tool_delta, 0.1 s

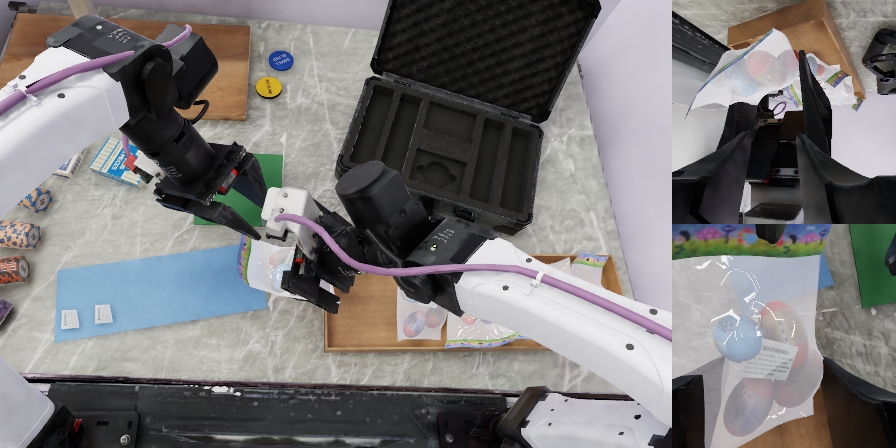R 7 605 200, -74 66 11, 16 1 99, 68. L -53 526 239, 46 86 -22, 46 -1 89, 36. Camera 707, 8 91 41, 100 -9 0

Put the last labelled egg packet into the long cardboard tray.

R495500495491500508493 L517483484504504498510
